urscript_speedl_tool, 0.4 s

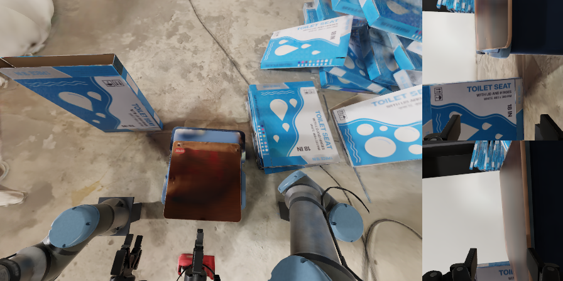R -37 631 -137, 10 4 99, -8 100 -3, 60. L -274 638 -143, 5 27 96, -2 96 -27, 88. Camera 968, 0 94 33, 100 0 0

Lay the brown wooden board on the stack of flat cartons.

speedl(in_tool([0.008, 0.039, -0.002, 0.04, -0.05, -0.09]), a=5) # right
rq_move(80) # right
speedl(in_tool([0.000, 0.000, 0.000, 0.00, 0.00, 0.00]), a=5) # left
rq_move(0) # left
